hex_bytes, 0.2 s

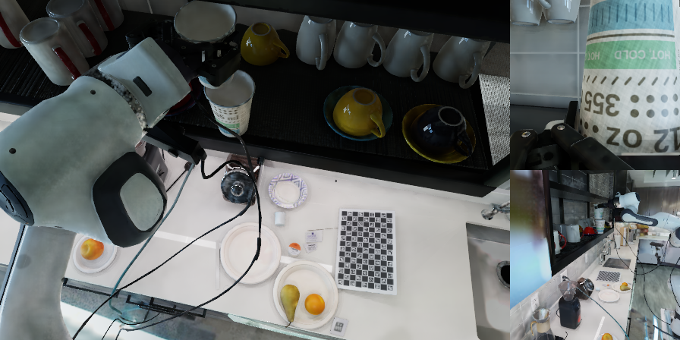R -66 326 411, 44 21 87, -89 0 45, 83. Camera 1199, -1 88 47, 100 1 0

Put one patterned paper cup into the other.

7FE7857FB8237FE8080F5
